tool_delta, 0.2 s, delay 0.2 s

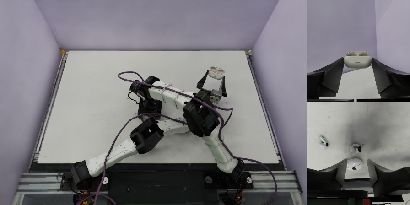R -27 913 450, 2 100 5, 99 -2 -10, 51. L 267 723 572, 32 -65 69, 93 8 -36, 68. Camera 949, -1 86 52, 100 1 0

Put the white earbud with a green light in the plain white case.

R506499501500500499501 L501499501501500500459
